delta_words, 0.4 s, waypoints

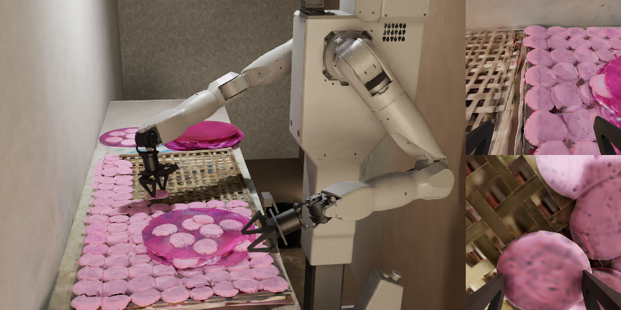R -283 852 1929, 18 98 -9, -45 0 -89, 67. L 43 730 1334, -91 38 -14, -15 0 99, 89. Camera 909, 0 34 94, 100 0 0

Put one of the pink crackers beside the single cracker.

R down 13 away 3 tipright 1 close 2 L right 0 tipaway 0
